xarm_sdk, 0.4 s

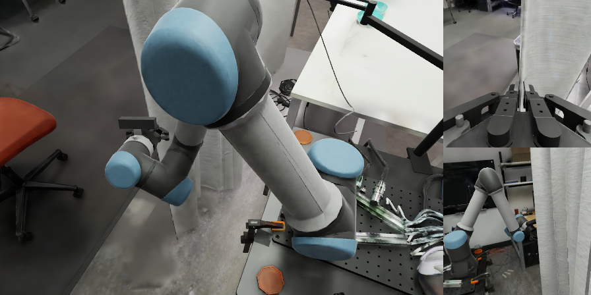R 517 -28 101, 33 -82 -46, -93 -37 -1, 5. Camera 96 429 734, 24 -58 -78, -92 -38 0
arm.set_servo_cartesian([517.4, -27.9, 100.5, -179.1, -62.3, -68.9])
arm.set_gripper_position(48)

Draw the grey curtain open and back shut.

arm.set_servo_cartesian([515.8, 8.1, 99.6, -179.7, -62.0, -68.1])
arm.set_gripper_position(0)
